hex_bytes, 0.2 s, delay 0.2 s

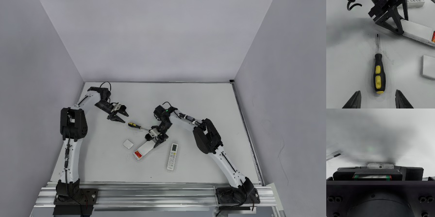R -62 948 398, -57 65 -50, 68 3 -74, 54. L -229 892 532, 77 57 -26, -32 0 -95, 46. Camera 964, 0 83 56, 100 0 0

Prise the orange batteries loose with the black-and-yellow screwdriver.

800800800800800800DDD7FE804805800800800863
